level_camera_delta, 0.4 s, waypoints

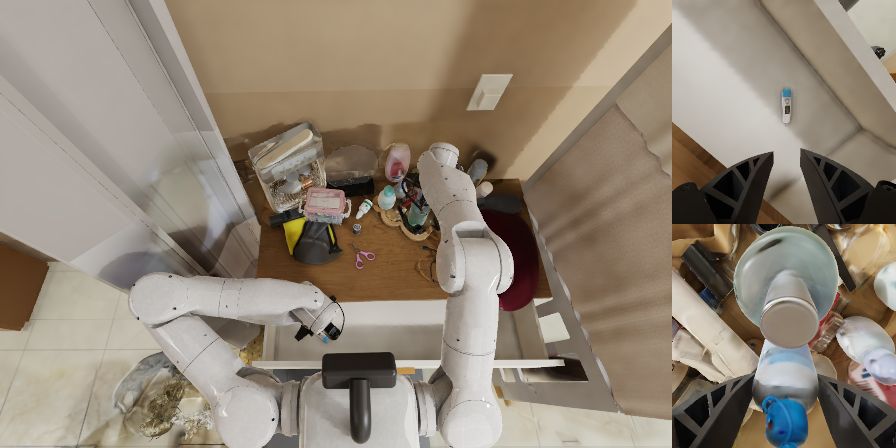R 280 928 568, 13 94 30, -93 1 37, 46. L -77 1003 153, -3 100 1, -66 -1 -75, 32. Camera 1031, -2 90 43, 100 2 0

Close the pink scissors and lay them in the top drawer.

R519416472501500500454 L544457561500505499509
